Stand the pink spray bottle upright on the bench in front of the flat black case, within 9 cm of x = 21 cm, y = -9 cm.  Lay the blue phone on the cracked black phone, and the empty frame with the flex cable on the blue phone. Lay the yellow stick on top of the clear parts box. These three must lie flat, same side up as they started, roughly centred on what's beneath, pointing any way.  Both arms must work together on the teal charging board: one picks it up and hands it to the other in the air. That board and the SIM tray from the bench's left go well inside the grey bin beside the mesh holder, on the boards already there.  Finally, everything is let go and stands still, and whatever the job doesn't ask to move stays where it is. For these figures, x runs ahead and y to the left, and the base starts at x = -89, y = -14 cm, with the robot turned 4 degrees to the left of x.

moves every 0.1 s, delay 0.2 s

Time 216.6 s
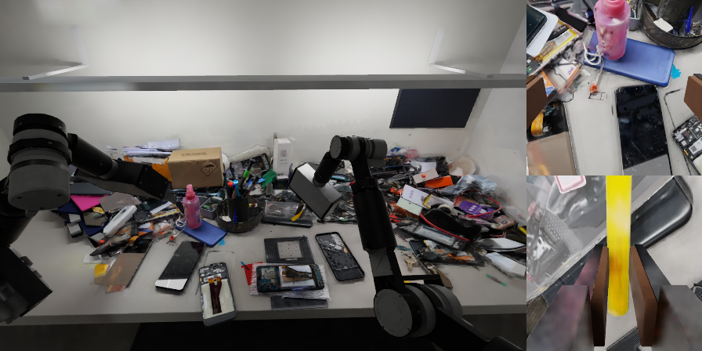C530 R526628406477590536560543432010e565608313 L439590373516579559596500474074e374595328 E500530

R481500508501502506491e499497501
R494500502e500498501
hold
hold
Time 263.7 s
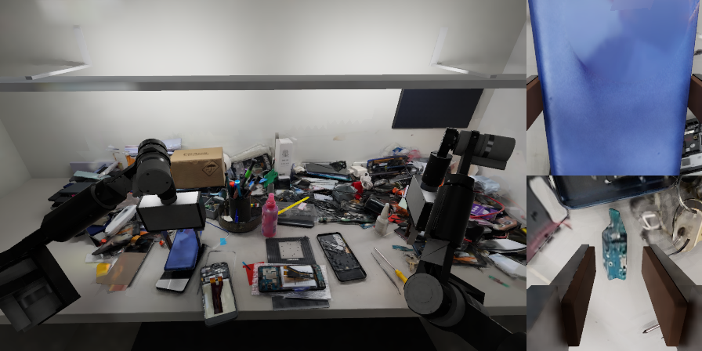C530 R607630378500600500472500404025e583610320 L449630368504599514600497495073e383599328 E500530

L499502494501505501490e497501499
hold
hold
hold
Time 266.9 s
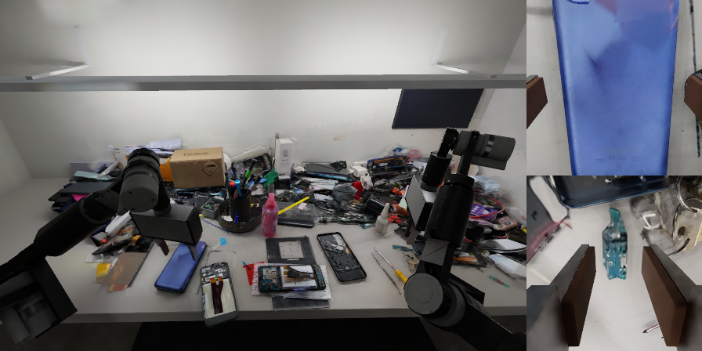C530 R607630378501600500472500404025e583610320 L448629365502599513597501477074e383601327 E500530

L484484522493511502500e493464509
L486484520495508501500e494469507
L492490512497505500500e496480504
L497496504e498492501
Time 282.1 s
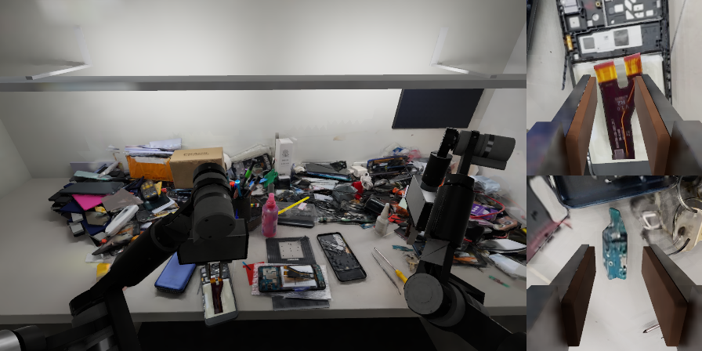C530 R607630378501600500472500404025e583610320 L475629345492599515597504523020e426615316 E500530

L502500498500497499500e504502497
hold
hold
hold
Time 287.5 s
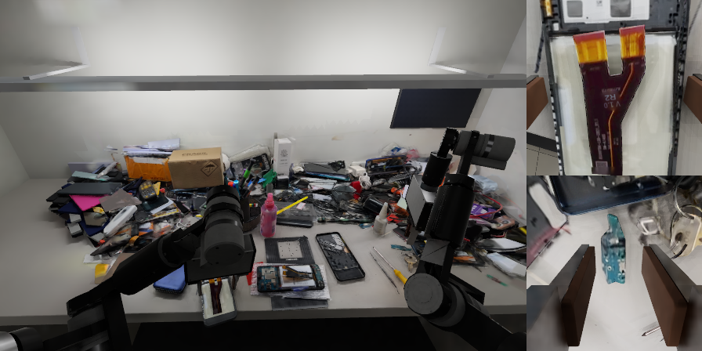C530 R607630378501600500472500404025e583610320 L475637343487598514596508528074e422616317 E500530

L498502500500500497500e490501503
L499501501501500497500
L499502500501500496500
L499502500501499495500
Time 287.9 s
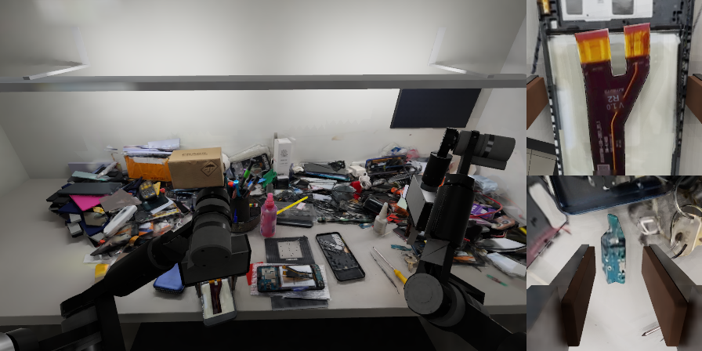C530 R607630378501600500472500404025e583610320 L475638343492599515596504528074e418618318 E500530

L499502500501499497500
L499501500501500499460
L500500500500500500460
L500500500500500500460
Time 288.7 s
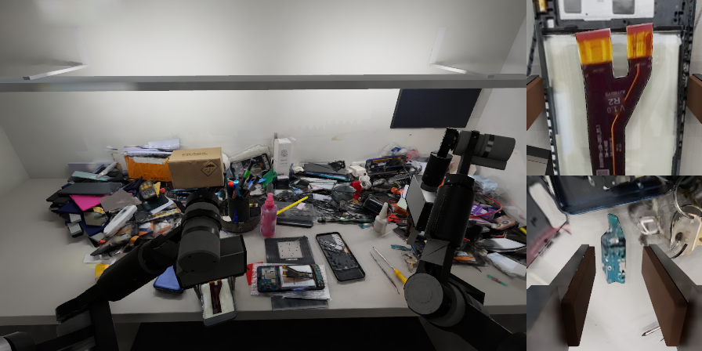C530 R607630378501600500472500404025e583610320 L474639343496599517596499528073e417619317 E500530

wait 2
L501491500e504495502
L502475501e512486505
L503472501e513484505
L502486501e507492502
L501497501
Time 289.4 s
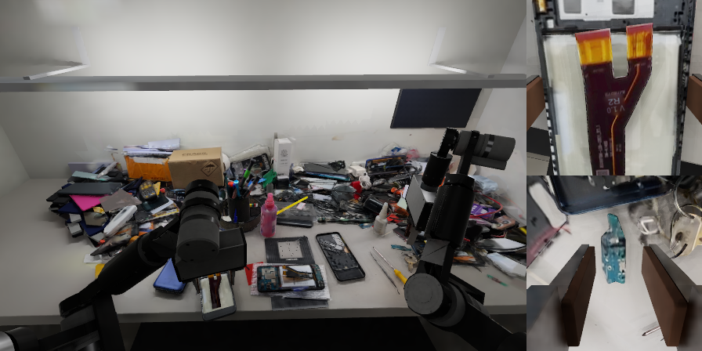C530 R607630378501600500472500404025e583610320 L475631343496599516596499528073e419616318 E500530

hold
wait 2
L493501506499506500490e487496506
L476501518498518501490e459486517
L463499525498523501490e439477522
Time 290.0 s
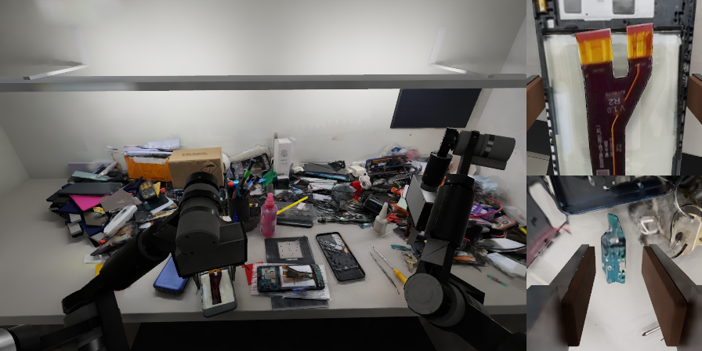C530 R607630378501600500472500404025e583610320 L474631344497599516597499524073e415613320 E500530

L468496520498517501490e450479516
L485497509499506501490e480490506
L497499502
hold
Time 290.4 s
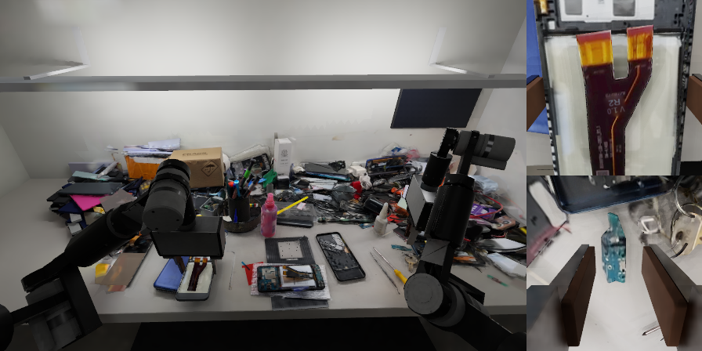C530 R607630378501600500472500404025e583610320 L463630352499599513600501499073e399607326 E500530

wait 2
L492501507501503499490e486497502
L473503523502511499490e459490505
L458502533503515500490e442482505
L464499525503510500490e453484502
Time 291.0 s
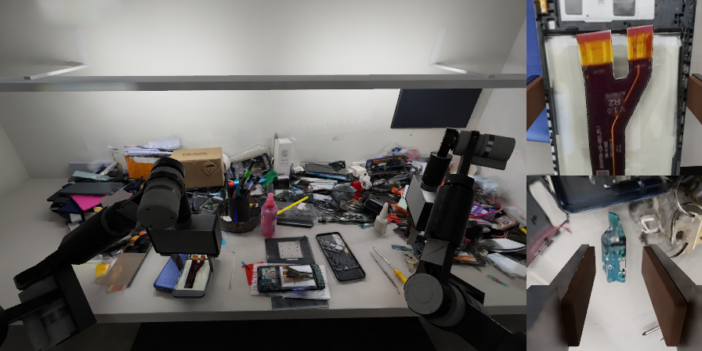C530 R607630378501600500472500404025e583610320 L458631357502599515599499490073e392605326 E500530

L484499510501503500490e480493500
L497500502
hold
hold
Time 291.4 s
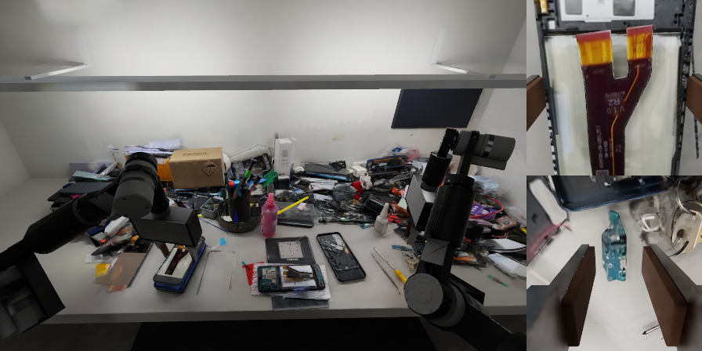C530 R607630378501600500472500404025e583610320 L449630363504599517598499482073e379601327 E500530

hold
L500503500e500503499
L500508500e500508497
L500509500e501509497
L500505500e500505498
hold
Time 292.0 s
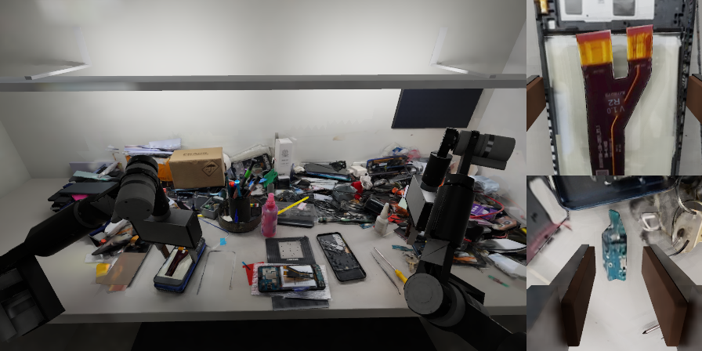C530 R607630378501600500472500404025e583610320 L449633363504599517598500481073e379602327 E500530

hold
hold
hold
L500500500500500500514
hold
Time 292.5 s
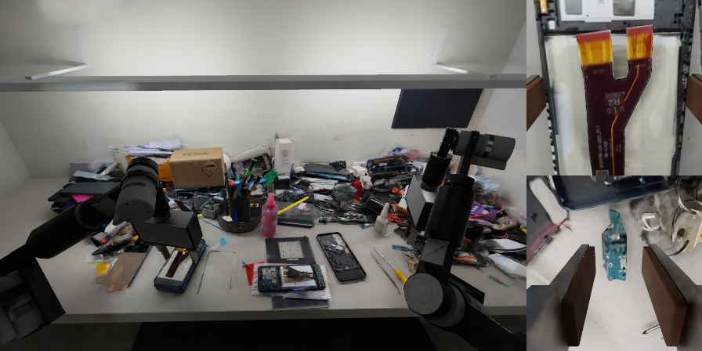C530 R607630378501600500472500404025e583610320 L449633363504599517598499481073e379603326 E500530

hold
hold
hold
hold
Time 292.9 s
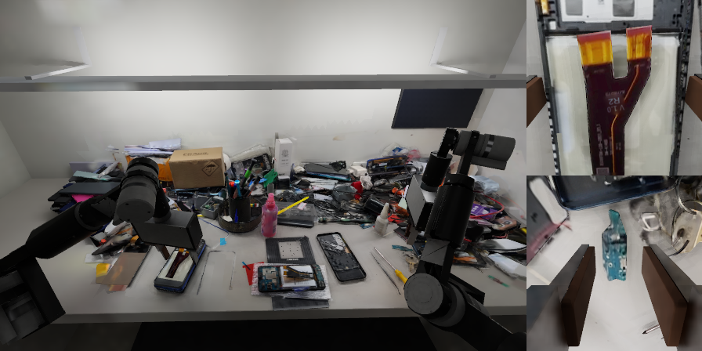C530 R607630378501600500472500404025e583610320 L449633363504599517598499481075e379603326 E500530

L500494500
L500488500501501500500
L501486500501501500474e513505500
L501486500500500500474e516507499
L502491499500500499492
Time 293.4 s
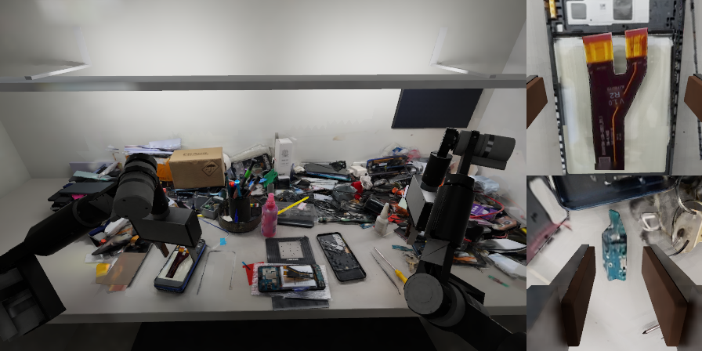C530 R607630378501600500472500404025e583610320 L448629363503598518598500481057e381602327 E500530

L500490500500500500479
L500487500500500500479
L501492500500500500493e509503500
Le507506498
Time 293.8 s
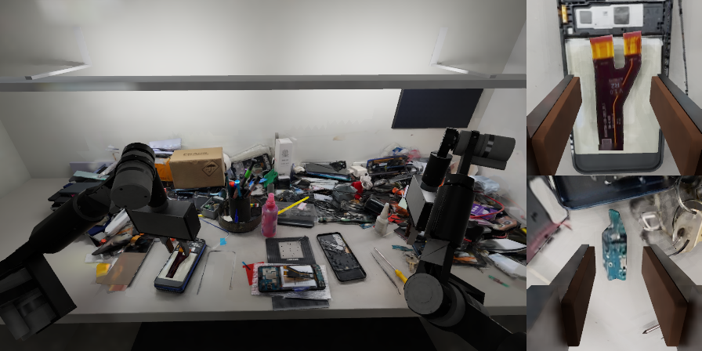C530 R607630378501600500472500404025e583610320 L448624363504598517598500481032e384603327 E500530

hold
hold
hold
R500508501e494502497
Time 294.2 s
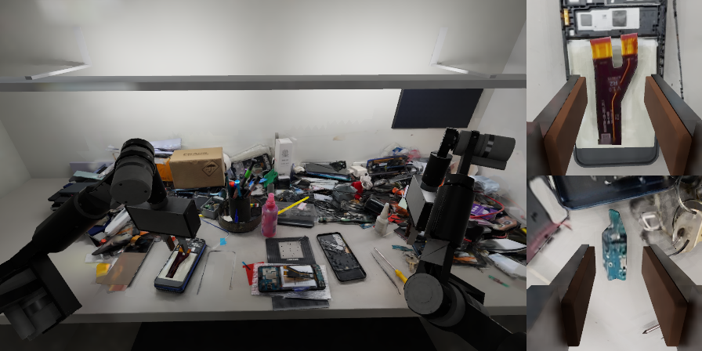C530 R607630378501600500472500404025e582610319 L449624363504598517598500480030e386603327 E500530

R500525502e484505491
R499528501e482505490
R498513499e491502495
R499502499
hold
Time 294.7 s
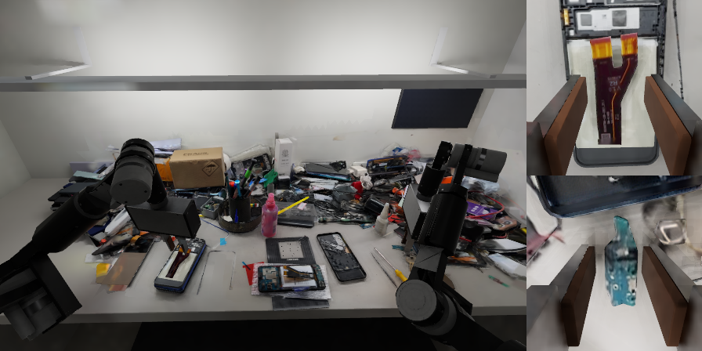C530 R607638378501600500472500404025e578611317 L449624363504598517598500481030e386603327 E500530

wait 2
R500501500
R500502501
R500502501e513510500
R500503500e517513500
R502504500
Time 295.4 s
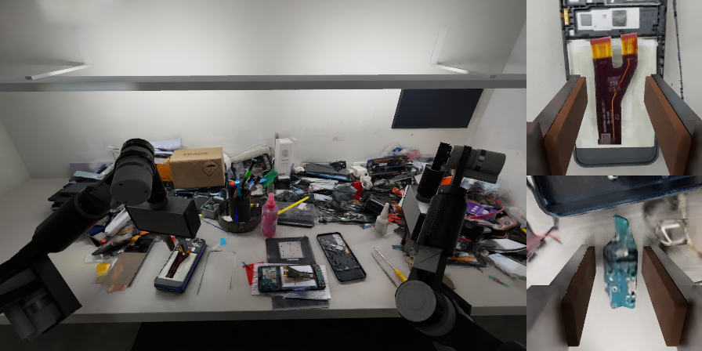C530 R606638379500600500473500404025e579612317 L449624363504598517598500481030e386603327 E500530

R500502500501501500500
R500500500501501500476e508506500
R500500500500501500476e508504501
R502501500500501500484
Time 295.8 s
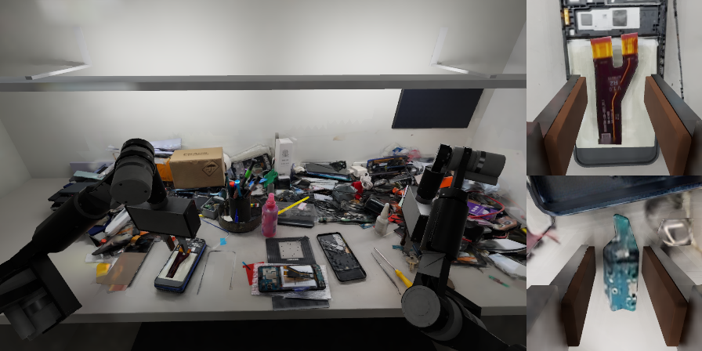C530 R606639379500600501472501404017e582615317 L449624363504598517598500481030e386603327 E500530

R500501500500501500484
R500500500500500500484
hold
hold
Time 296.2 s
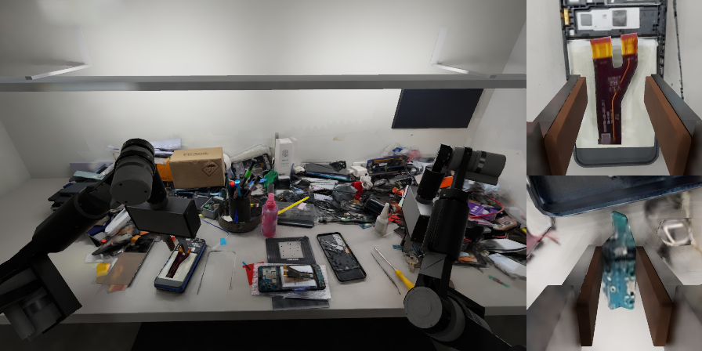C530 R607639379500600501472501404017e583617316 L449624363504598517598500481030e386603327 E500530

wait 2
R497497501503501501490e502503499
R488486503509504502490e501510495
R477475503516507504490e501515491
R470470500519505505490e500519489
R470473496517503505490e501517489
R479483495511501503490e501512492
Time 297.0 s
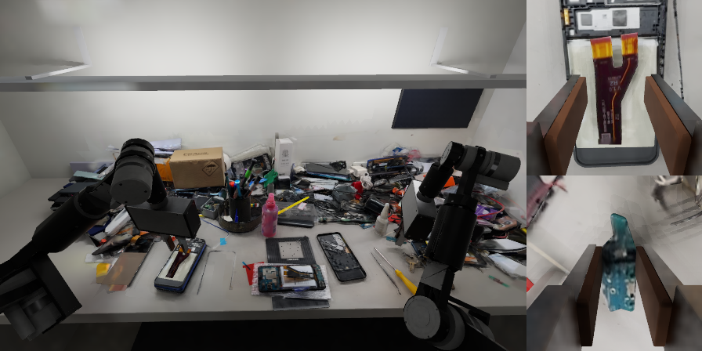C530 R597629380495597523464519409017e583621314 L449624363504598517598500481030e386603327 E500530

R492494497504500501490e501505497
R498499499
hold
hold
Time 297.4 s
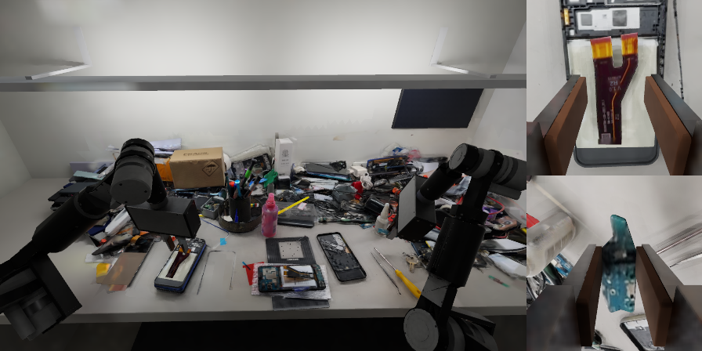C530 R592625378492594532463527411017e583624311 L449624363504598517598500481030e386603327 E500530

hold
R494500500500499500490e500501499
R477499501502496502490e495503496
R455497501504493505490e488505492
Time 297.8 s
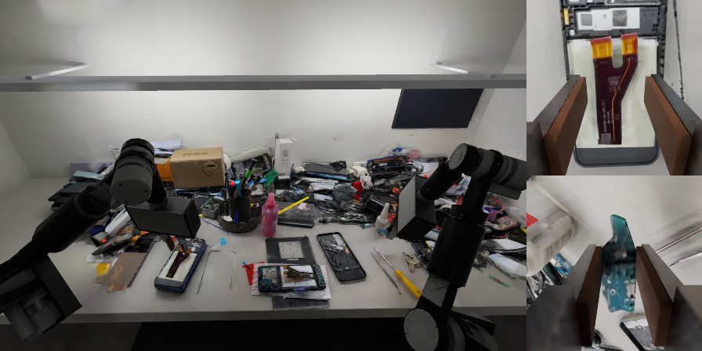C530 R591625378492594532463527411017e582625311 L449624363504598517598500481030e386603327 E500530

R437495498505490508490e484506489
R423494491505488510490e481507486
R414492483504487512490e479508484
R411489475503486514490e478507483
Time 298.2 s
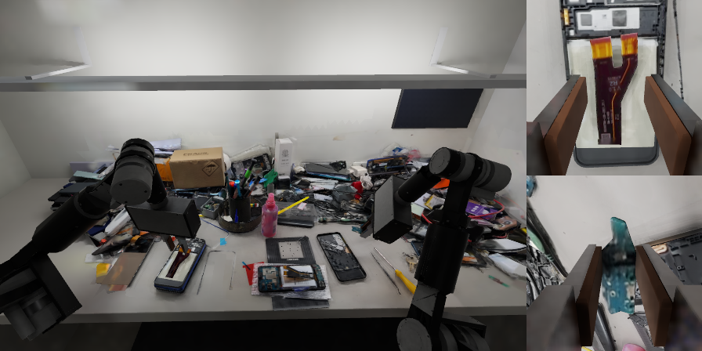C530 R564622377475590537473530409017e576627306 L449624363504598517598500481030e386603327 E500530

R414487468502485514490e479506483
R423487463501486513490e481505484
R437488463499489511490e484504486
R453490470498491508490e488502490
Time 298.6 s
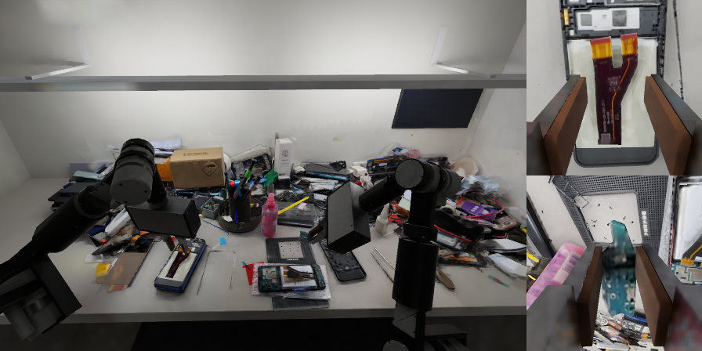C530 R527617363449580531487528405017e568629300 L449624363504598517598500481030e386603327 E500530

R473494481499494505490e493501494
R491498493e498501497
hold
hold
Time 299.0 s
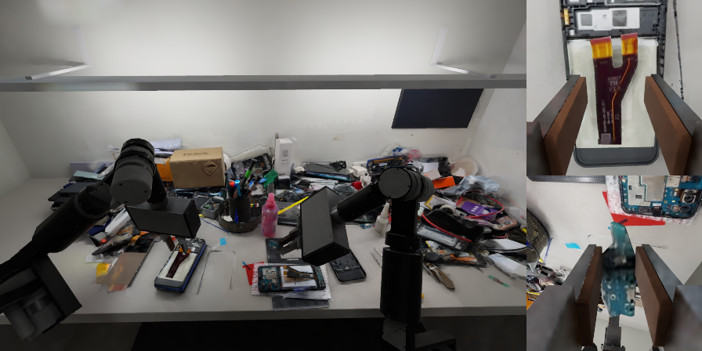C530 R514614354440576525493526404017e564630296 L449624363504598517598500481030e386603327 E500530

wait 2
L502500500501501500500e500500500
L507498500501505499500e502499501
L514495500501511499500e506497501
L520493499502515499500e510495502
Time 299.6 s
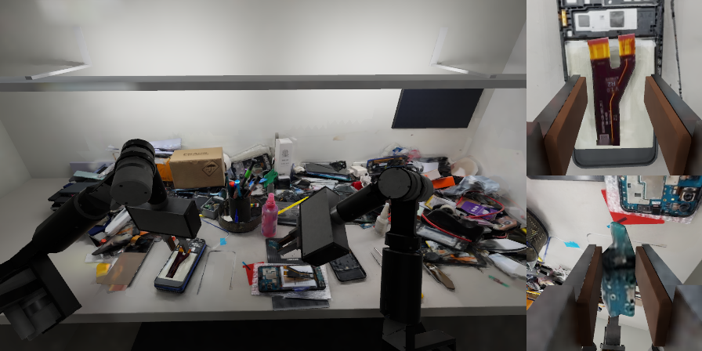C530 R513614354440576525493526404017e564630296 L450623363505598518597499477030e387603327 E500530

L526492498503519499500e512493503
L531490498503522499500e515491503
L534488497504525499500e517490503
L537487495505527500500e518490503
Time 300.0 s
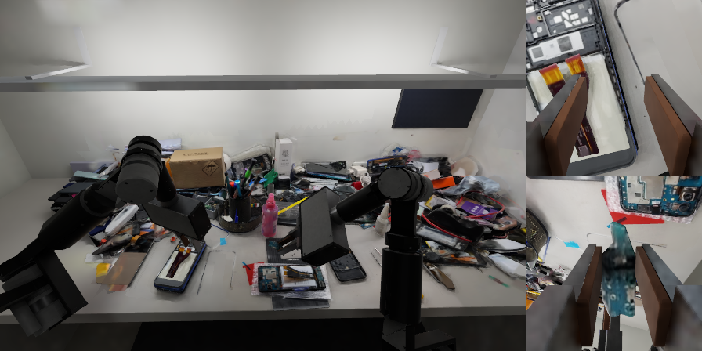C530 R513614354440576525493526404017e564630296 L461620362512597519586499450030e392600328 E500530

L538486494506527500500e519489503
L539485493507528499500e518489502
L539485491507529499500e518488502
L538485490507528500500e518488502
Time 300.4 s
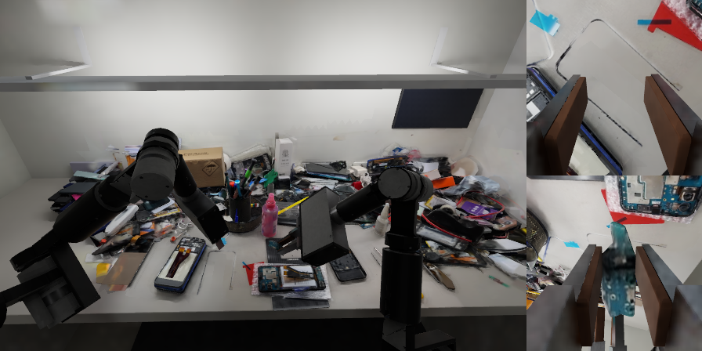C530 R513614354440576525493526404017e564630296 L479614360521595521556506418030e400595330 E500530

L536485490508526500500e518488501
L533486490508524500500e517490500
L529488490507522500500e515491500
L526489491506519500500e512491500
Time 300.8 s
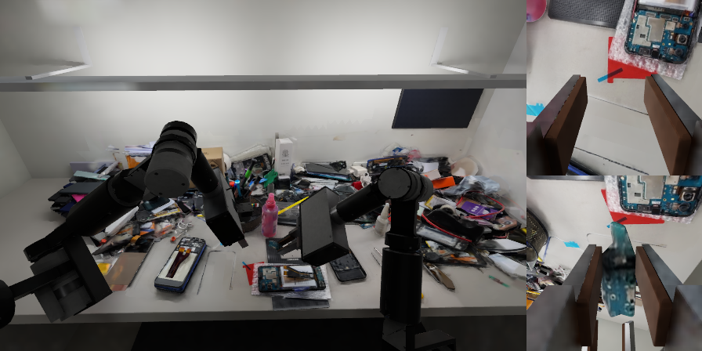C530 R513614354440576525493526404017e564630296 L495607356530593521518517403030e407591330 E500530

L520491492505515500500e510493500
L514493494504511500500e507495500
L508496497503506500500e504497500
L503499499e502499500
